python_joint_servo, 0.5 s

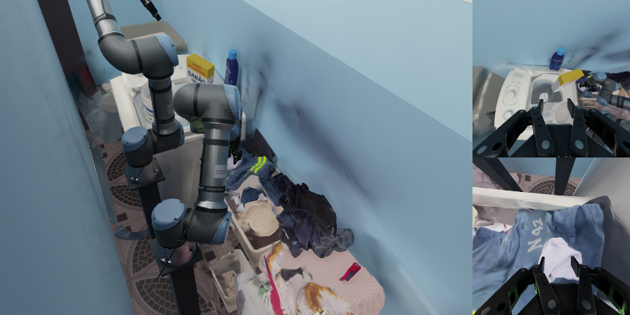R joints -34 -130 -100 -42 92 230, 450 207 119, -5 0 -100, -8 100 0, 60. L joints -1 -83 -64 -124 62 89, 263 596 758, 47 -2 -88, 1 -100 3, 56. Camera -124 -990 1306, 33 67 -66, 89 -45 0
right.servo_j([-0.598, -2.260, -1.745, -0.739, 1.610, 4.019])
right.gripper.move(0.060)
left.servo_j([-0.011, -1.440, -1.124, -2.167, 1.084, 1.548])
left.gripper.move(0.056)

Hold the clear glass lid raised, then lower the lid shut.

right.gripper.move(0.002)
left.gripper.move(0.035)
